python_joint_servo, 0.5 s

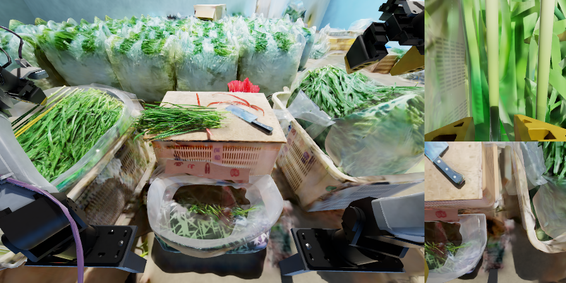R joints -14 76 98 -84 -7 -12, 270 -346 695, 47 1 -88, -1 -100 -2, 93. L joints 45 143 148 -78 14 52, 408 653 527, 38 3 -92, -14 -99 -9, 22. Camera -78 6 801, 72 0 -69, 1 -100 1
right.servo_j([-0.242, 1.334, 1.710, -1.467, -0.125, -0.203])
right.gripper.move(0.093)
left.servo_j([0.788, 2.487, 2.590, -1.364, 0.252, 0.903])
left.gripper.move(0.022)

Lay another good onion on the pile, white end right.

left.servo_j([0.789, 2.454, 2.578, -1.373, 0.248, 0.903])
left.gripper.move(0.005)
